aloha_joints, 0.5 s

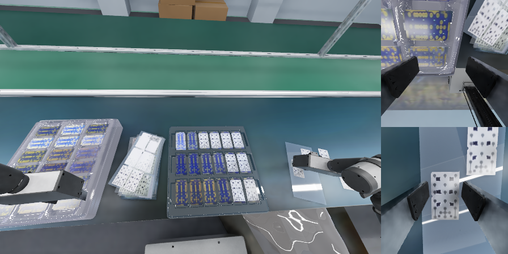R joints 127 -81 67 83 9 -98 -144, 472 -444 18, 33 -10 -94, -29 -96 0, 48. L joints -121 -78 111 -114 -33 136 -40, 376 408 126, -1 -3 -100, 4 -100 3, 71. Camera 284 90 620, 55 -9 -83, -6 -100 7
[-2.112, -1.356, 1.935, -1.997, -0.578, 2.373, -0.698, 0.83, 2.211, -1.418, 1.173, 1.453, 0.165, -1.717, -2.505, 0.56]

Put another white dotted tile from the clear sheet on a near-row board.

[-2.112, -1.356, 1.935, -1.997, -0.578, 2.373, -0.698, 0.81, 2.210, -1.418, 1.173, 1.451, 0.165, -1.712, -2.505, 0.50]
